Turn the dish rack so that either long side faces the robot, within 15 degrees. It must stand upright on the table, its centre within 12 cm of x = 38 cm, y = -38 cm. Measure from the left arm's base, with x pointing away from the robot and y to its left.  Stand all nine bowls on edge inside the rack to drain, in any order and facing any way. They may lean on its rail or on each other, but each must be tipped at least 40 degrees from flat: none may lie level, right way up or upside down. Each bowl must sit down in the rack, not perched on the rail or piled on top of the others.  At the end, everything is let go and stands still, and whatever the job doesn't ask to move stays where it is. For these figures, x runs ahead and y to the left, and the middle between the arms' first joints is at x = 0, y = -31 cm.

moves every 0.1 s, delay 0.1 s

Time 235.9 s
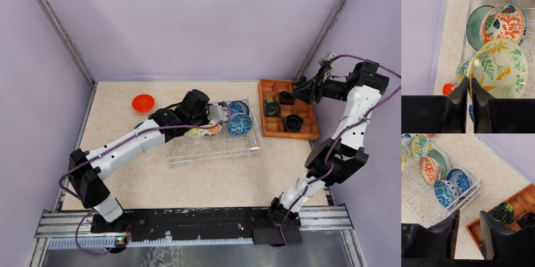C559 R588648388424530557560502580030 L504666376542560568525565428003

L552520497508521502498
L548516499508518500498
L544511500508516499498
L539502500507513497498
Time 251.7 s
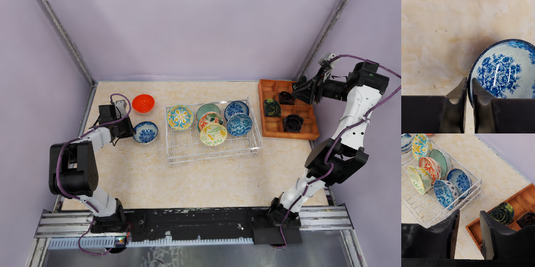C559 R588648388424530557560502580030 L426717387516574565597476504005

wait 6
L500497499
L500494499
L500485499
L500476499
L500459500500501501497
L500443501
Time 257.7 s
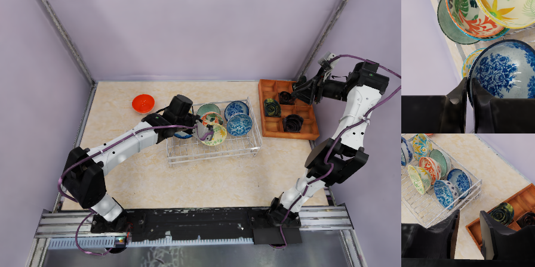C559 R588648388424530557560502580030 L495681381548567556473572437004

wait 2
L500503502499500500497
L499506503498499500497
L498513506496499500497
L498521509494498501497
L498520508495499501497
L497526510495498501497
L497528509495499501497
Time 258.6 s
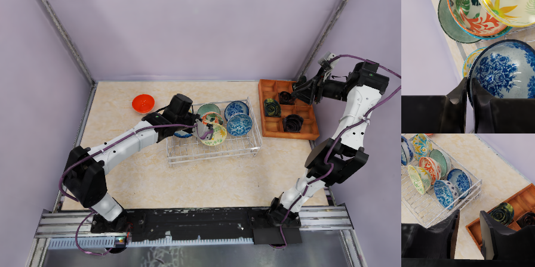C559 R588648388424530557560502580030 L495681382548567556473572436004

L497529509495499500497
L497532507494500501497
L496533506494500502497
L496535504494501502497
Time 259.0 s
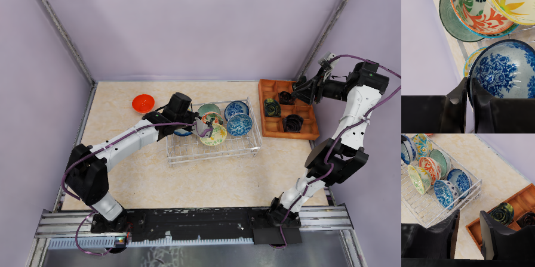C559 R588648388424530557560502580030 L494682385548566558475573436004

L496536503494501502497
L495537502494501502497
L495536502494501503497
L496533501494501503497
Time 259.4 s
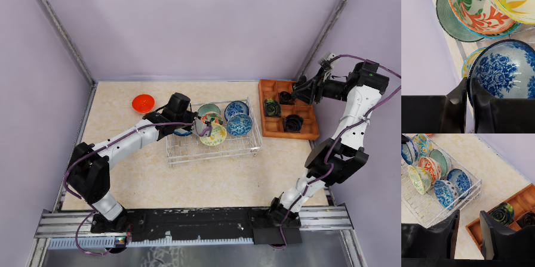C559 R588648388424530557560502580030 L494685386548566558476573436004

L497531500494501503497
L497529499494501503497
L497528498494501503497
L496528498494501503497
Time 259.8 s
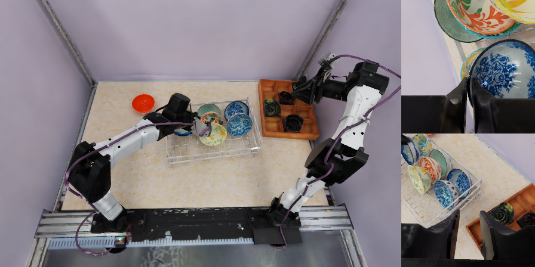C559 R588648388424530557560502580030 L493685387548566558476573436004

L496529498494501503497
L496526498494501503497
L497518497496501502497
L499507498
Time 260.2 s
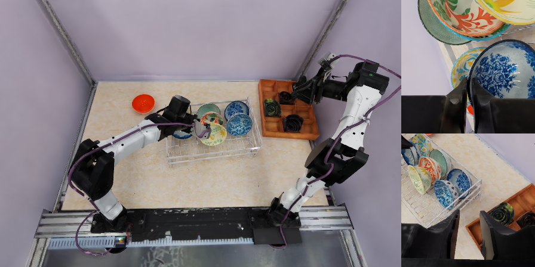C559 R588648388424530557560502580030 L493691387547569554474570433004

L499502498
hold
hold
hold
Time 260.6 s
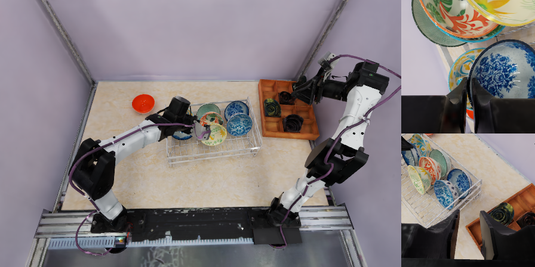C559 R588648388424530557560502580030 L493693386547570553474569433004

L499500500500499500523
L499500500500499500523
L499500500500499500520
L498501498
L498502498
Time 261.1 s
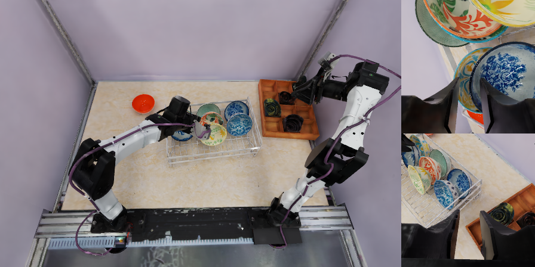C559 R588648388424530557560502580030 L493692387548569554474570434026

L498502498
L498502498
L498502498
L498502498
L499502498
L499502498
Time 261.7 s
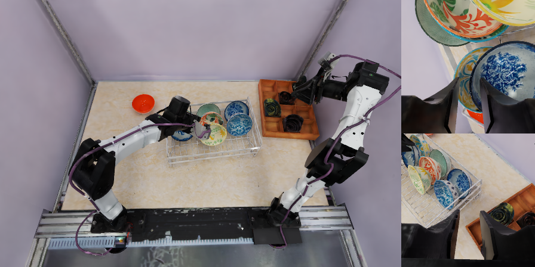C559 R588648388424530557560502580030 L493692387547569555474570434026

L500500496
L501498494
L502493490
L503487487
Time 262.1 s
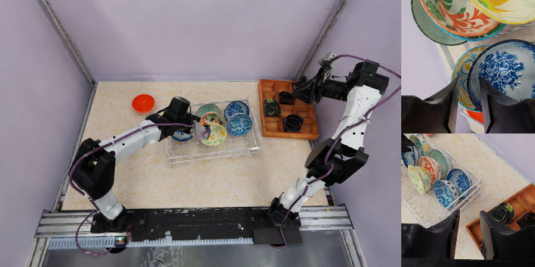C559 R588648388424530557560502580030 L492693387546570554473569433026

L504476484499499498500
L505466482499498497500
L501459486498494494500
L498452492498491492500
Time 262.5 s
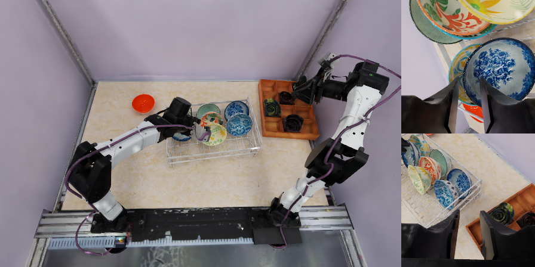C559 R588648388424530557560502580030 L492690382545572553473567431026

L489451502497485488500
L482455507495481486500
L472464515492476483500
L463472523490472480500
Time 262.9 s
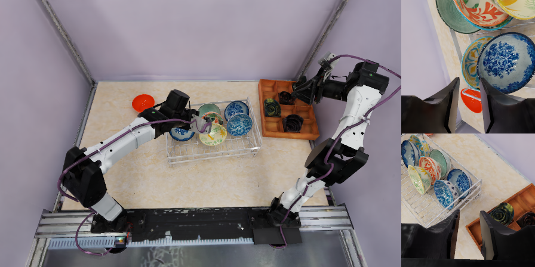C559 R588648388424530557560502580030 L490679382544570556488567427026

L457479527488469478500
L459483527488469475500
L462486528488469474500
L464490529487469473500
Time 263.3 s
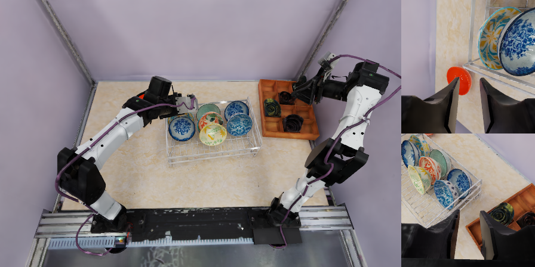C559 R588648388424530557560502580030 L473674391537568563524559423026

L465494530486469473500
L465497531486469473500
L465500530486470474500
L465499530486470474500
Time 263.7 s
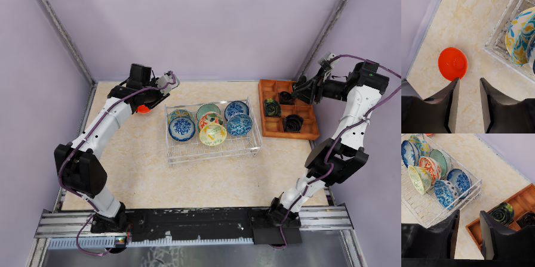C559 R588648388424530557560502580030 L458672401529568568561541432026

L466498531486470474500
L465498530486469473500
L467503528487471474500
L468509525487472476500
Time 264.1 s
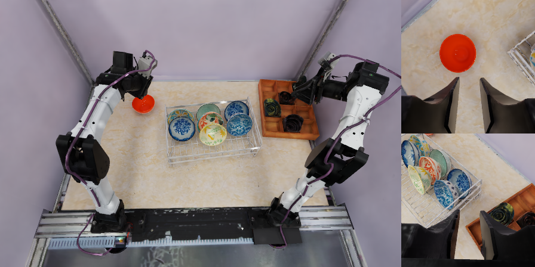C559 R588648388424530557560502580030 L443671411522569569587519454026

L472517523488476478500
L475523522490478480500
L478532520492482482500
L480536520493484484500
